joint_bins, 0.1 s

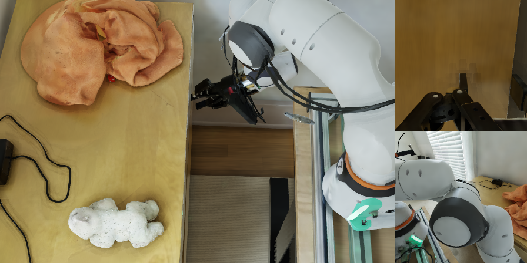R joints -45 89 -16 -86 120 110 -74, 390 -391 -296, 84 15 -52, 52 4 85, 50. Camera 308 432 1033, 4 -48 -88, -100 -9 0

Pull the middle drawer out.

130 124 126 124 119 135 135 143
